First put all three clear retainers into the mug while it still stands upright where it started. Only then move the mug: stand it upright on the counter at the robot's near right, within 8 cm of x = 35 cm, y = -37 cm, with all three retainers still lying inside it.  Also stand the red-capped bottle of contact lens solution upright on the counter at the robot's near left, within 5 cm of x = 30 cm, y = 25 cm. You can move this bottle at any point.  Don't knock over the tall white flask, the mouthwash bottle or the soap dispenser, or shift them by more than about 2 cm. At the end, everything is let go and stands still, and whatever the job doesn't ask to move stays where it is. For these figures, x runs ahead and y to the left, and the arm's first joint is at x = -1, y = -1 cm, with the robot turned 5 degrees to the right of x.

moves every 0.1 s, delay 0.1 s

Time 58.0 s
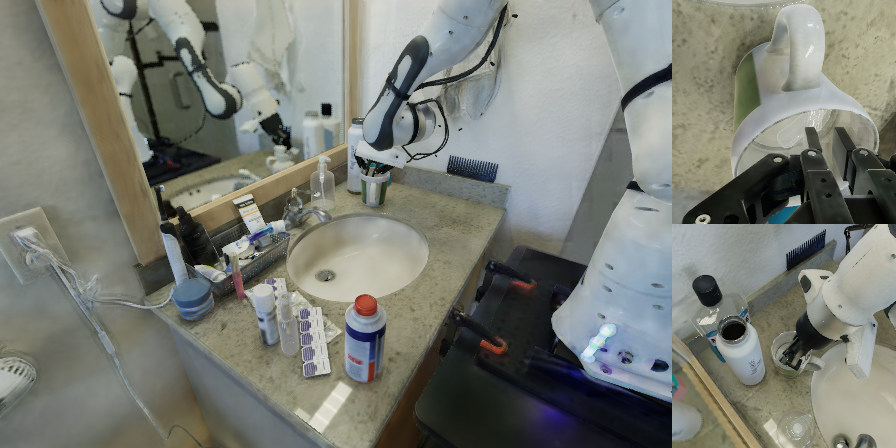C530 R523604498484591538404476516016e574476394

R511463488
R517449482
R527452476492506497500
R534461472486511494500
R533480473481515492500
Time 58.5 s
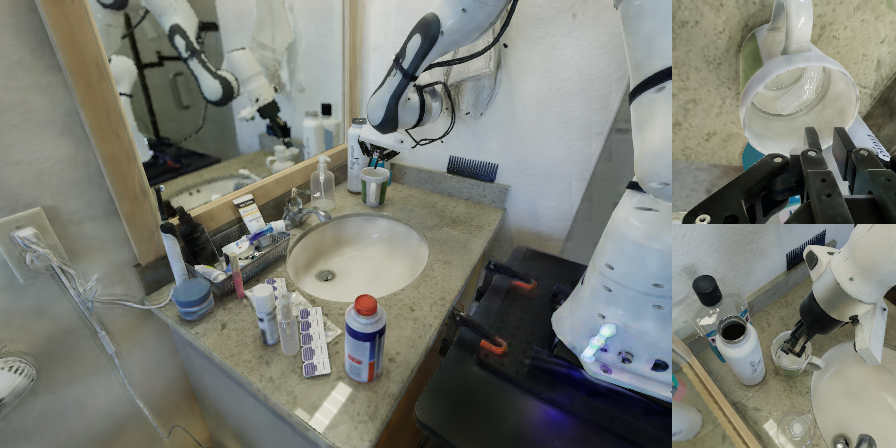C530 R527592497484591537405476518016e577470390

R530497477480517492500
R523508484483516492500
R518514491486514492500
R510512497491510494500
R505509501495507495500
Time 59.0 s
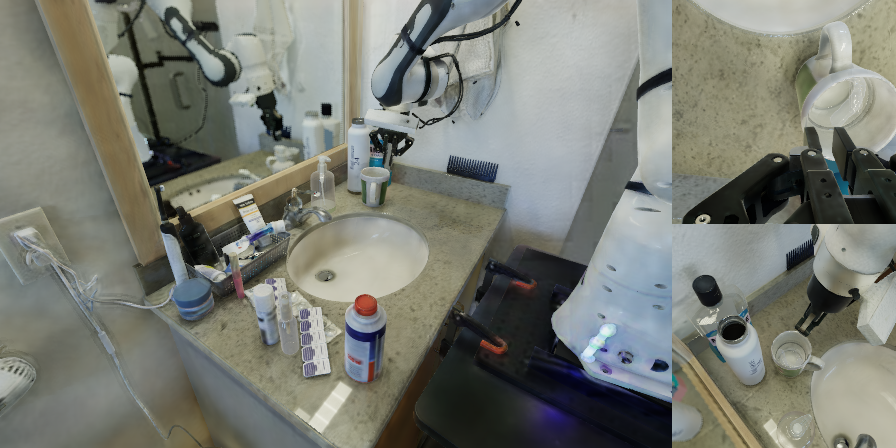C530 R537590489496598517408490538016e580466385

R501507504498504497500
R501505504499503497500
R501504503499503497500
R501504503499503497500
R500503503499502498500
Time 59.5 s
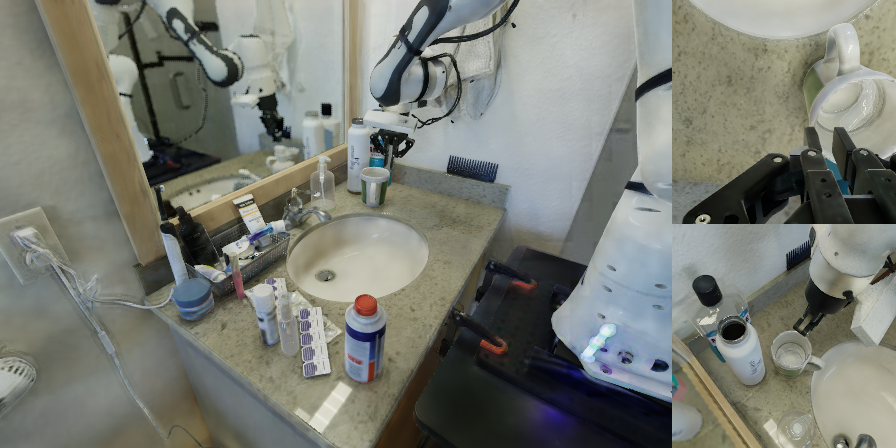C530 R537591489498599515409492541016e579467386

R500503503
R501502502
R502500501
R502499500
R501498500
